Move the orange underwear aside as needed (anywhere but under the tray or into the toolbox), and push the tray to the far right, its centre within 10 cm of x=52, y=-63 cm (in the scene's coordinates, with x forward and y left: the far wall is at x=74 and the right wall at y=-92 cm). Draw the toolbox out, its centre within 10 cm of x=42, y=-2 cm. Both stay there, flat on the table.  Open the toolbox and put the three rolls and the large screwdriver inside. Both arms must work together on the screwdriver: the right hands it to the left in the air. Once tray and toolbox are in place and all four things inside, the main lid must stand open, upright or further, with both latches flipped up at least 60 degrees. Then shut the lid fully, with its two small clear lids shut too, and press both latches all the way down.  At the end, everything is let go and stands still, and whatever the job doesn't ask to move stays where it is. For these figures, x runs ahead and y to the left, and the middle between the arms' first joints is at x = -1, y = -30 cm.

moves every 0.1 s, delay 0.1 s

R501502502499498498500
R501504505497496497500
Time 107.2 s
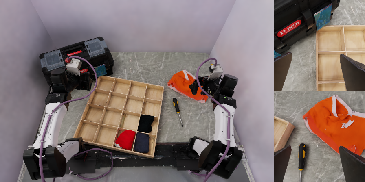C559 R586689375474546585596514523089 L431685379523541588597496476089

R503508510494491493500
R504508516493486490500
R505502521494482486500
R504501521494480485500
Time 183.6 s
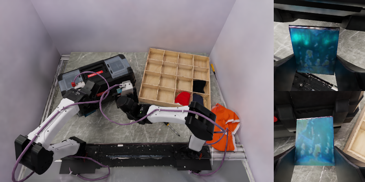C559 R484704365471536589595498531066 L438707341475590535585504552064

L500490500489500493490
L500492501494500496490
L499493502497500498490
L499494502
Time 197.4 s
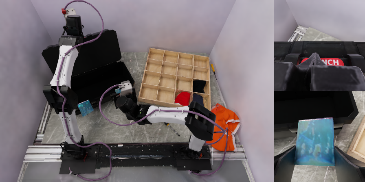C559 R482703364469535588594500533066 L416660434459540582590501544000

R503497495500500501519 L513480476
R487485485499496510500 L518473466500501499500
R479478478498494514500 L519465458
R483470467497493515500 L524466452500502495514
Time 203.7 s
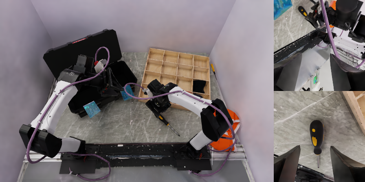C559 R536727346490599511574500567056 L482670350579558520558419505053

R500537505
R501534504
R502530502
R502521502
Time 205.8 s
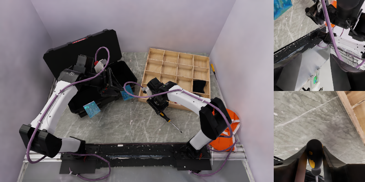C559 R534723350487598513573501569027 L482670350579558520558419505053

R509470490498500497490
R508482491498500497490
R505485495
R502485499
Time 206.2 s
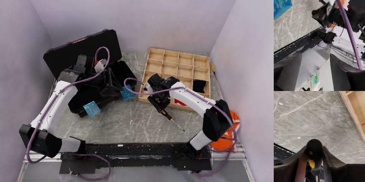C559 R535716348490599510573501569027 L482670350579558520558419505053

R501485501
R500485502503500502490
R499486503503500502490
R500490502
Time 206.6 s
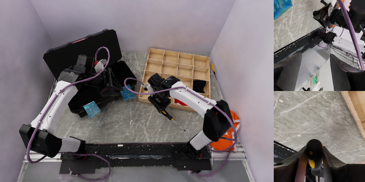C559 R536715347490599510573501569027 L482671350579558520558419505053

R500495501
hold
R501502500
hold
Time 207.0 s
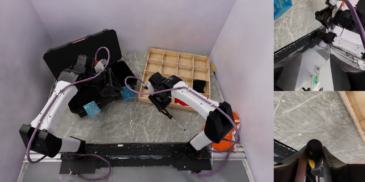C559 R536712347488599511573501569027 L482671350579558520558419505053

R500502501
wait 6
R496499502499502502490 L501500500
R493497504498504504490 L502501500
R484491508495508510490 L505503501
R477485512493511515490 L507505501
R470481512490514520490 L509507501
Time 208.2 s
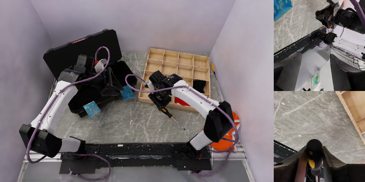C559 R535711350486598512575503567027 L482670351579558521558419504053

R468480510489515522490 L509509501
R466480506487516523490 L509511502497499500500
R465480506486516523490 L509513501496499500500
R463479507486516524490 L509513501496499500500
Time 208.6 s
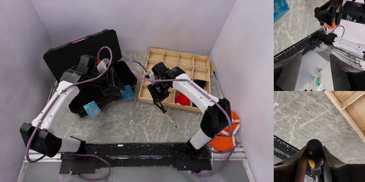C559 R528705356470595509581520555027 L485671351579557521558419501053

R462478509487516524490 L509513501496498500500
R461476510487516525490 L509512501496498500500
R460474512488516526490 L510512502497498500500
R459473514488516527490 L510512502497498500500
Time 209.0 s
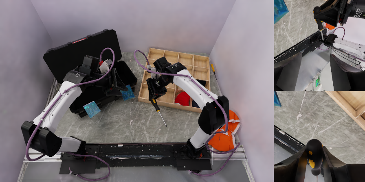C559 R521700359454589506583540539027 L487673352579557521558419502053

R459472515489516527490 L509513502496499500500
R459471515489515527490 L509512502496498500500
R461471515490514526490 L508512501496498500500
R467475512491511522490 L507510500497498501500
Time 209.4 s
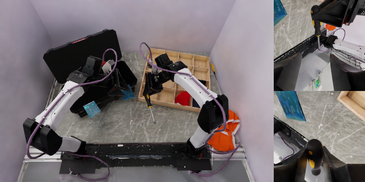C559 R512695364439579508578559522027 L490675353579557521558418502053

R471478511492509520490 L505509499497499501500
R475482508492508517490 L503508500497499500500
R477485507493507516490 L502508500497499500500
R481488505493505514490 L502507499497499500500
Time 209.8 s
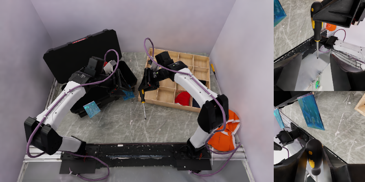C559 R506689368429569512570570512027 L491676353579557521558419502053

R483491503494504512490 L502507498496499500500
R486493501494502510490 L502508498496499500500
R487495500494502510490 L501508497496499500500
R487495500494502510490 L501507497496499501500
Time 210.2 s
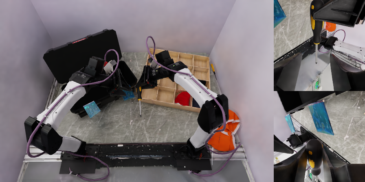C559 R503687370425564515566575507027 L491676353579557521558419502053

R487496500494502510490 L501503498
R488496499495501509490
R490496498496500507490
R492497496497499506490
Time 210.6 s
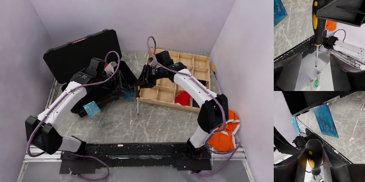C559 R502686371423561516562578502027 L492678353579558520558419505053

R493498495497498505490
R493499495497498505490
R494499495497498505490
R495500496497498504490
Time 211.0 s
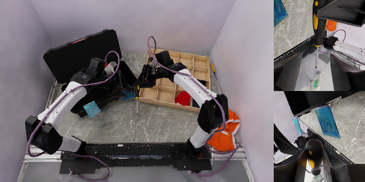C559 R501686371422560516561579501027 L492678353579558520558419505053

R497499497498499503490
R497499499
R499500499
hold
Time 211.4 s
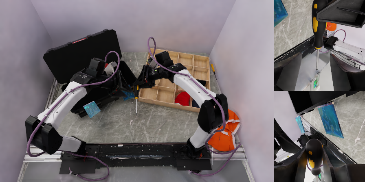C559 R500685370419557514558581500027 L492678353579558520559419505053

hold
hold
L503501502
L507503503
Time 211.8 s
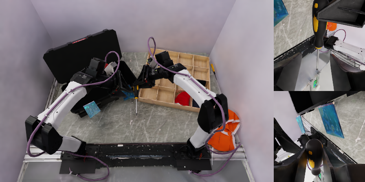C559 R500685370419557514558582500027 L492678353579559520559419506053

L515510505
L520513507
L519512508
L516512509502498498500
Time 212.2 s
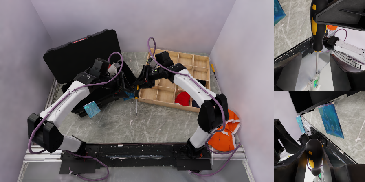C559 R500685370419557514558582500027 L495680353578559518560420505053

L514513509502498498500
L513514507
L512514506
L510513506
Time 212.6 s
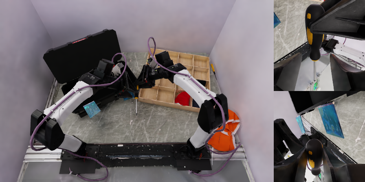C559 R500685370419557514558582500027 L500682354579558519559419504053

L507511505
L507511505
L507512504
L508513503
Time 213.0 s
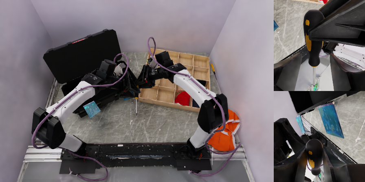C559 R500685370419557513558582500027 L502683355579558520559419504053

L506512502
L504510502
L502508502500499500460
L501508502500499500460
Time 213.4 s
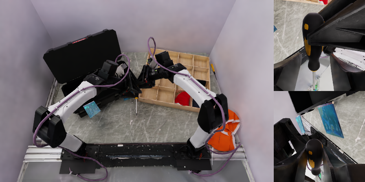C559 R500685370419558513558581500027 L503684355579558520559419504047

L501508501500499500460
L501506501500499499476
L501506501500499499476
L501504500500499500476
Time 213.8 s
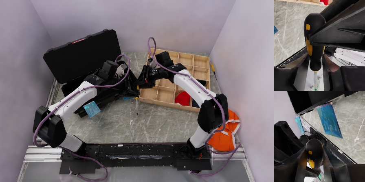C559 R501686371420558514559581500027 L503685356579558520558419504025

R498497500 L500503500
R497496499 L499502500
R497496500 L499502500
R497496500
R497496500
R497496500
R497496500
R497496500
R497496500
R497496500
R497496500
R498496500
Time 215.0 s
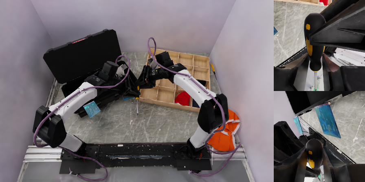C559 R501686370420559514560580500027 L504686356579557521558419504025

R498496500
R498496500501499501529
R498496500501499501529
R498496500501499501527
R502503501 L501496499
R503505502 L501494498499502498490
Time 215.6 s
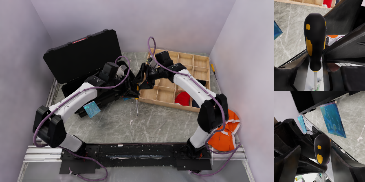C559 R500684370418556513557582499055 L503688356577560522560420506025

R503505502 L501494498499502498490
R503505502 L501495498499502498490
R510499500 L502495498500502498490
R518494499 L502495498500502498490
R531487497 L502494499500502498490
R541480495500501497500 L502494500
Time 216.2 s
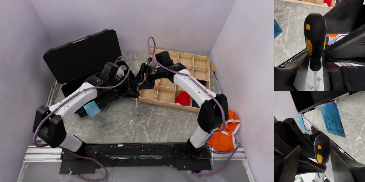C559 R500684370419557512557582501055 L503688355577560521560420506025

R547476493500502497500 L502494501
R549483492501502493500 L499495504503502500490
R551496491500502488500 L494496506504503503490
R544506491499502487500 L493498506504504504490
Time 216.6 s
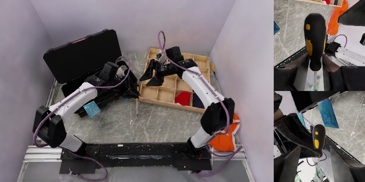C559 R513677371421559517560580502055 L504686355578559519559420505025

R545517494498503483509 L485501508506506508490
R547523496499505480509 L477505509507508512490
R546522498500505480506 L475506509508508513490
R549524501501506478505 L472507508509509515490
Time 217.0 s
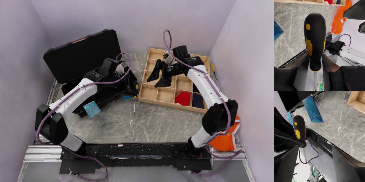C559 R522681371428567518568573500064 L501685358576562518564423498025

R551525502501506476505 L469509507509510517490
R548523501501506478500 L470510507508510517490
R551524502501507477505 L467511510509509518490
R553525502500507476505 L465513509509510519490
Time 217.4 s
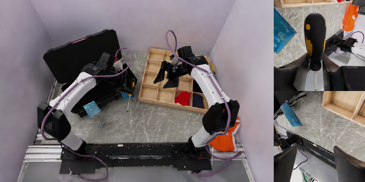C559 R533686374441578523579561497069 L495684360571569517571431485025

R551525500500506477500 L467512508508509519490
R553527499499507476505 L466511509509509519490
R554529499499507476505 L464511509509510520490
R552529497497507477500 L465511508508509519490
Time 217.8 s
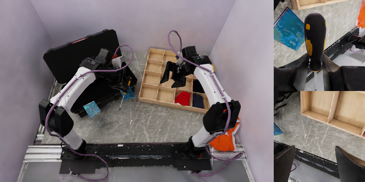C559 R545691377457585529588547495076 L488685363563576516577442473025

R554531496497507476505 L464511509509509520490
R555531496497507475505 L463511509509509521490
R552531495497507477500 L465510508508509520490
R554531497498507476505 L463509510508509520490
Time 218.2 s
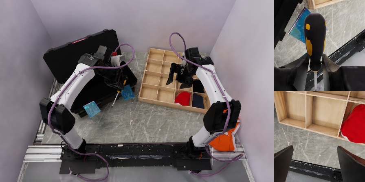C559 R556697378474591532595530490082 L481685366554582518581456461025

R556531499499507476505 L461509510508509520490
R552528500499507477500 L463509509508508519490
R546535499499506480500 L462508510508509520490
R539542498499505482500 L461507511509510521490
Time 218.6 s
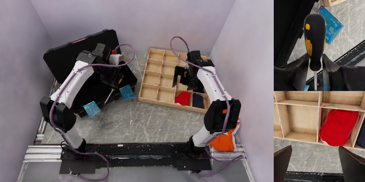C559 R567703380491594533598515485087 L474686369544587521582470451025

R533544495498505485500 L464506510508509520490
R526542495498504489500 L460507512509510522490
R521538497499503491500 L456506512510511523490
R518530497498503493500 L452506515511512525490
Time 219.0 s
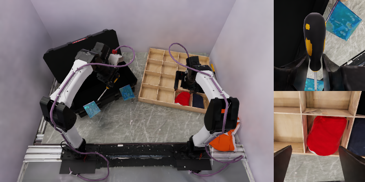C559 R572714380500594534598506484087 L467687371534591525579486441025

R516523495497503494500 L450505516512513527490
R515515494497503494500 L449504516513513528490
R515513491496503494500 L449503515513514528490
R515513489495503494500 L448504515513513527490
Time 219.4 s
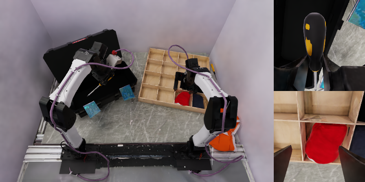C559 R573717382501593536598506484087 L457688376520593531571508430025

R515514487494503494500 L448501516515513526490
R513512488495502495500 L452505517514512523490
R509509491496501497500 L456510518513511521490
R505504495497501498500 L463522519509509516490
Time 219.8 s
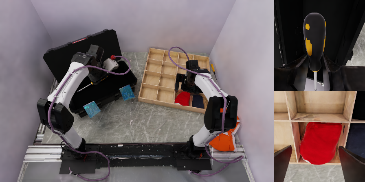C559 R576720380505594534598501481087 L446691379507593537558526423025

R502501497 L468531519506506512490
R500500498 L475527517505504509490
R499499499 L480530516503502505490
R498499499 L484536515501501503490
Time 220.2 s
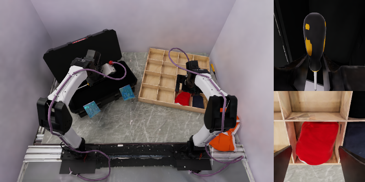C559 R577721379507595532598499481087 L439700383503592539551532420025

R498499500 L486544513499500502490
R498498501 L488552510496500501490
R498498501 L490553509495500500490
R499498502 L491542508497500499490
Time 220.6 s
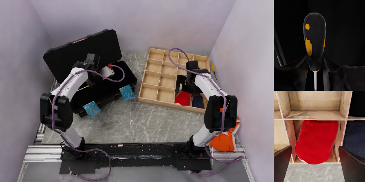C559 R577721378507595531598499481087 L437711386503593537550530419025

R499498502 L491540507497500499490
R499498502 L492536505497500499490
R499498502 L493533503
R499498502 L493532500497500500490
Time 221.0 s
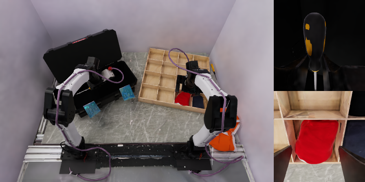C559 R577721378507595531598499481087 L436721389506594533551526418025

R499498502 L492529498497500500490
R499498502 L492525498
R499498502 L492524497497499501490
R499498502 L492522496497500501490
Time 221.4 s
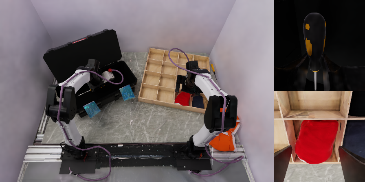C559 R577721378507595531598499481087 L436728390508595532551523417025

R499498502 L493518495497500501490
L492518495497500501490
L492518494497499501490
L492519493496499502490
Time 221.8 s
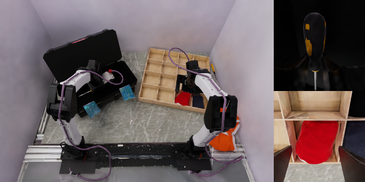C559 R577720379507595531598499481087 L436730390509595531551522417025

L492519492496499502490
L491516492497499502490
L492512492497499502490
L491511492498499502522
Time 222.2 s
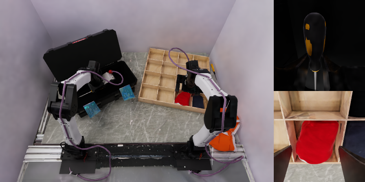C559 R577720379507595531598499481087 L436733390510595530552521417025

L492510493498499502522
L492510492498499502520
L492509492497500502500
L494506494498500502500
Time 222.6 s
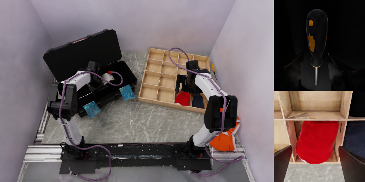C559 R577720379507595531598500481087 L435734390509595529552520417045

L497502498
L498502498
L499501499
L499501499
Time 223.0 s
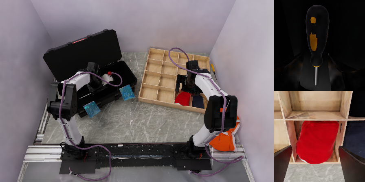C559 R577720379507595531598500481087 L434735389509595528552520417045

L498501499
L499501499
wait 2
R501504502 L500492498
R502508504 L500483498501500502500
R502513506 L501468497503500503500
R501518507 L501453496504500504500
R502521507 L504439498507500502500
R502521504 L507429501510500502500
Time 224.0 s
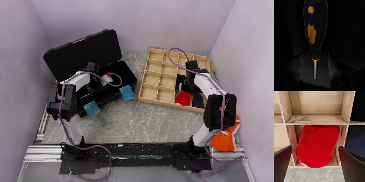C559 R577722381506595532598500481087 L432732387504596527552521417045

R502522500 L508427500510500501500
R502523497 L508431495508500502500
R502520495 L506449494505499501500
R502519495 L506451491506499501500
